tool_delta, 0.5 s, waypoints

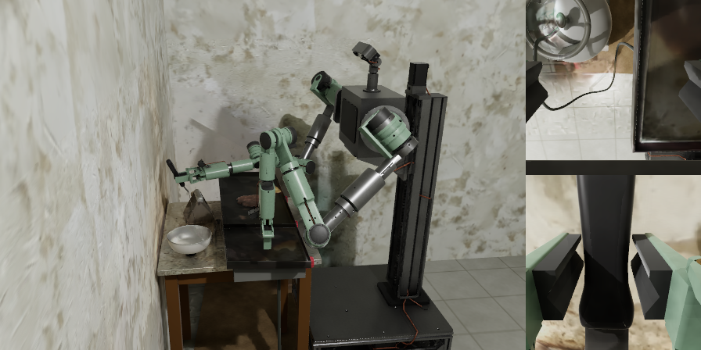R -328 645 1734, -95 9 -29, -29 3 96, 31. L 9 712 1335, -2 100 0, -8 0 100, 75. Camera 890, 0 34 94, 100 0 0

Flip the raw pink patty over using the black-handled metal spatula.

R437510543493502497469 L500500500500500500500
